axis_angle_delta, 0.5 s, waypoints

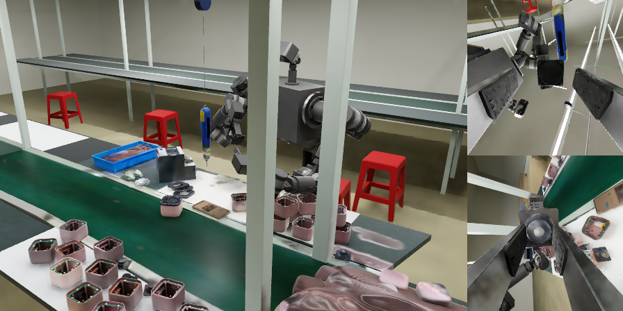R 359 55 311, 40 84 -36, 5 -41 -91, 29. L 380 136 272, -26 -94 22, 95 -20 26, 67. Camera 1340 1479 853, -53 -78 -34, -83 56 0

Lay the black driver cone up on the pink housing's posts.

right position: 0.0 0.0 0.0; gripper: 1.5
left position: -0.7 -4.6 3.1; rotation: -0.69 0.64 0.34 5.8; gripper: 6.6
